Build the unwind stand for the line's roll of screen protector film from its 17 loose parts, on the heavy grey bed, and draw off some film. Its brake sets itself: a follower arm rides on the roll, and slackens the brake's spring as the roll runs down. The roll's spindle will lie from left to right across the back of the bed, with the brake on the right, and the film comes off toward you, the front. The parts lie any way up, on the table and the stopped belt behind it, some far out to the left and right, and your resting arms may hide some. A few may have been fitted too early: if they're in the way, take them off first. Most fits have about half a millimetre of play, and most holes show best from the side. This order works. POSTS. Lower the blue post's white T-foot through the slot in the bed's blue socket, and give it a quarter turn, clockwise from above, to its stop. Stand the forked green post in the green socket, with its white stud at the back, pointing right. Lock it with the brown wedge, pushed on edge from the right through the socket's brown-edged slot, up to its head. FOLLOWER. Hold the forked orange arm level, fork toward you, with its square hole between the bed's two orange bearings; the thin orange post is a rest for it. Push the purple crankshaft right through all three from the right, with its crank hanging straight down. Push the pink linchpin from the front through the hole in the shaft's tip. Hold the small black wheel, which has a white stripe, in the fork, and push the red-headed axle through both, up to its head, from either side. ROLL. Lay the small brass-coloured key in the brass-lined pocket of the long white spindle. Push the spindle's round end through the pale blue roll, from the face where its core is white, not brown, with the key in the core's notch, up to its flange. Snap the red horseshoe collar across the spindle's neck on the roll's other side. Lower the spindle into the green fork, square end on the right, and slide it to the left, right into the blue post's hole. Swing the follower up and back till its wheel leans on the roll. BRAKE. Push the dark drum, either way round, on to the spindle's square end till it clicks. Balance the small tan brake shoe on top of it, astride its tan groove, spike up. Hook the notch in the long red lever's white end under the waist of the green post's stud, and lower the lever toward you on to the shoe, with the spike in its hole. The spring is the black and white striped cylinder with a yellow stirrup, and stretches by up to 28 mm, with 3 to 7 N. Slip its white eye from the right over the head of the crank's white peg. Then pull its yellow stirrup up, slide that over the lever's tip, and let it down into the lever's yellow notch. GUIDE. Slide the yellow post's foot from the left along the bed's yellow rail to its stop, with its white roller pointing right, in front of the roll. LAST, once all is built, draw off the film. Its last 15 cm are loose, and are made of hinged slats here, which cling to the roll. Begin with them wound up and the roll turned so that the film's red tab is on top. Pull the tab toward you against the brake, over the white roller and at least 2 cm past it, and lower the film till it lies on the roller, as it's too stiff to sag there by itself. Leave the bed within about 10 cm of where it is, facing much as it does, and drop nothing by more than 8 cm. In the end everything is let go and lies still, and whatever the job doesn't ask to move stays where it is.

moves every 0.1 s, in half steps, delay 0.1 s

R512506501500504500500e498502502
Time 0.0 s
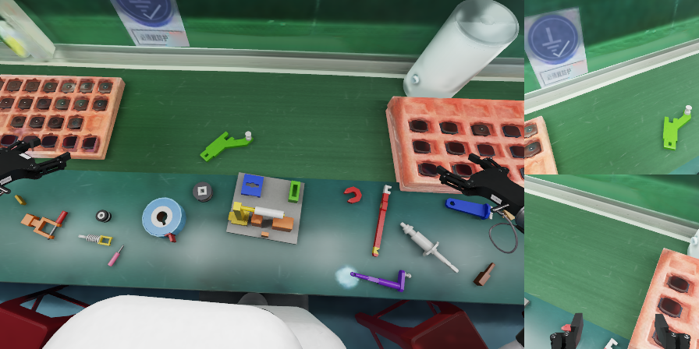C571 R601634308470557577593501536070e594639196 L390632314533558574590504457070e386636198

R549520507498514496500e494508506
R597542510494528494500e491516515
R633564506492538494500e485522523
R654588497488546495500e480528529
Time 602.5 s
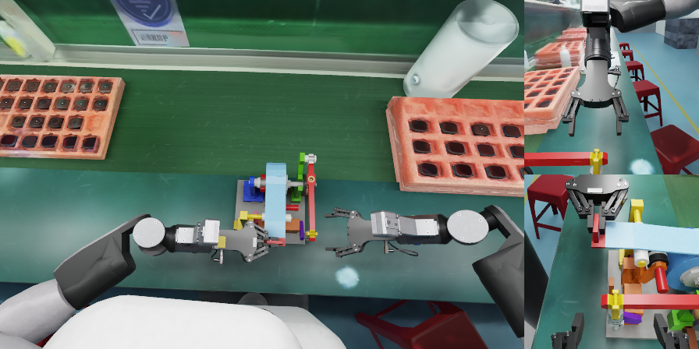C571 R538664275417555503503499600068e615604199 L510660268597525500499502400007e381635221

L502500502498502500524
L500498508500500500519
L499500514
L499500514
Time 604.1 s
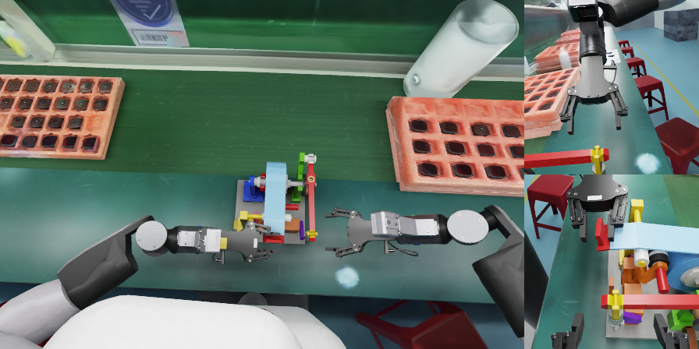C571 R538664275417555503503499600068e615604199 L511663269597526501498511401029e381635221

L498500506
L498500506
L498500506
L498500506
L500500504
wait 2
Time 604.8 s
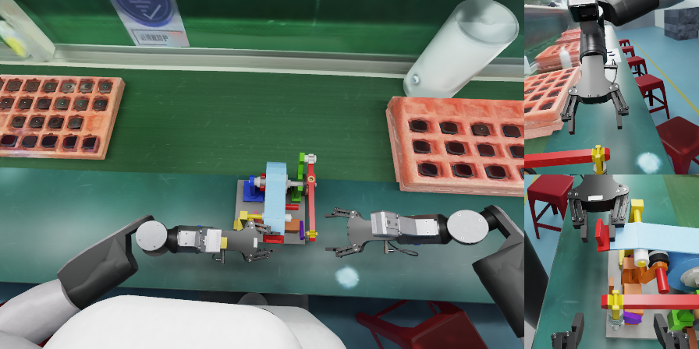C571 R538664275417555503503499600068e615604199 L511663269597526501498511401029e381635221

hold
L500492502
L500484502
L488482499
L476488499
L470492498
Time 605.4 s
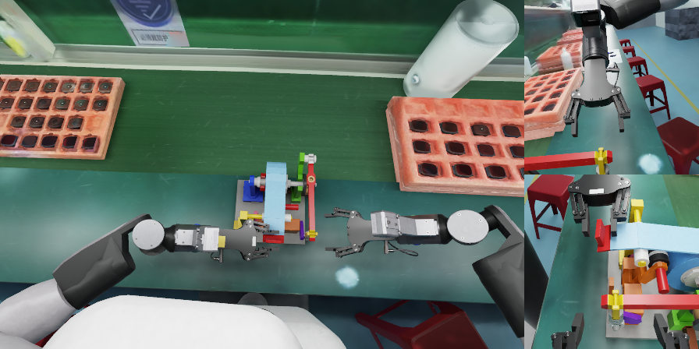C571 R538664275417555503503499600068e615604199 L509660270597526502498512401029e380634221

L472492498
L472492496
L478494497
L464480496
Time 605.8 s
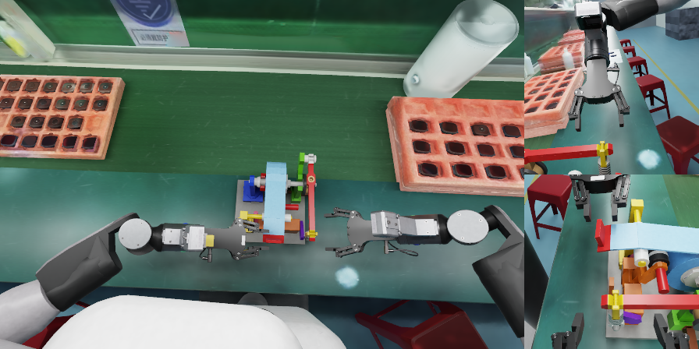C571 R538664275417555503503499600068e615604199 L504659270597526502499512401029e376627220

L448464497
L454446497
L468434496
L486454495
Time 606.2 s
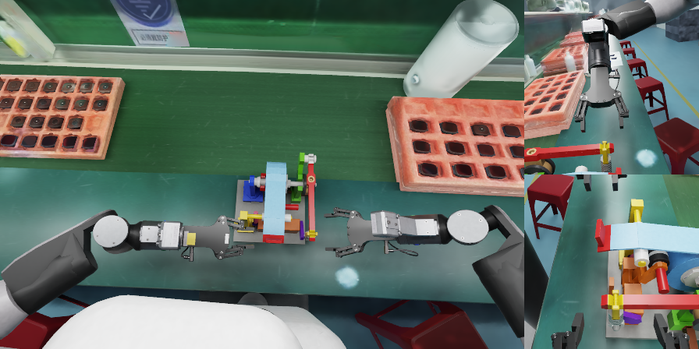C571 R538664275417555503503499600068e615604199 L495650270597526502499511401029e370616220

L496486496
hold
hold
hold
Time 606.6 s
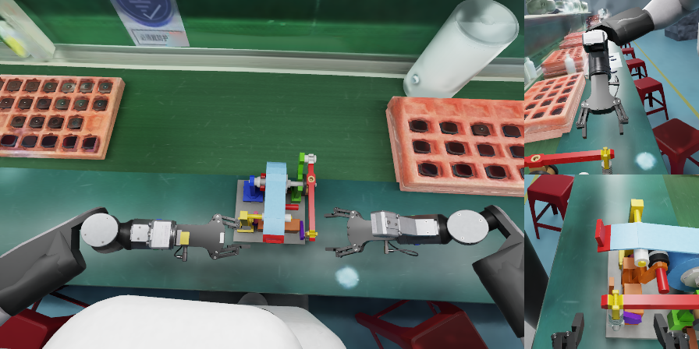C571 R538664275417555503503499600068e615604199 L494647270596526501498512401029e368611220

hold
hold
hold
hold
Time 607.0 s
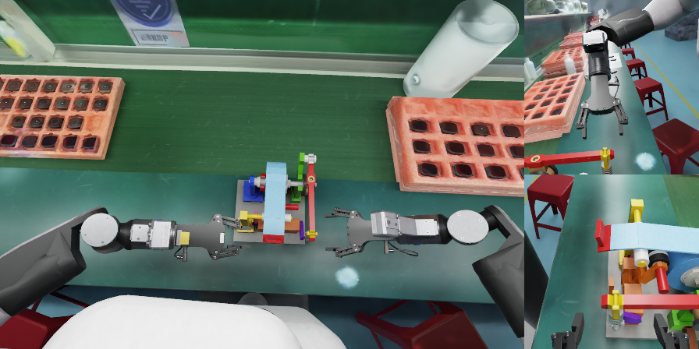C571 R538664275417555503503499600068e615604199 L494646270597526501498512401029e368611220

hold
hold
hold
hold
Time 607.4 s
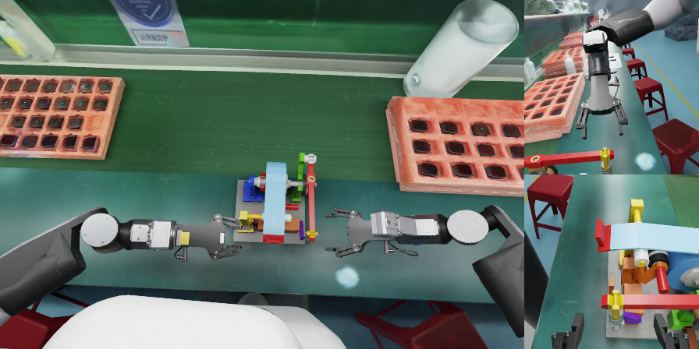C571 R538664275417555503503499600068e615604199 L494646270597526501498512401029e368611220

hold
hold
hold
hold
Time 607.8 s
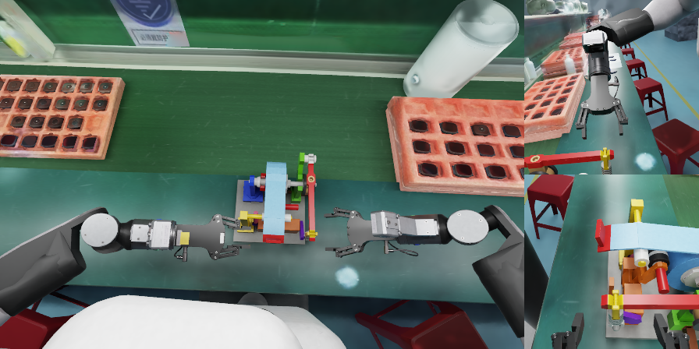C571 R538664275417555503503499600068e615604199 L494646269597526501498512401029e368611220

done
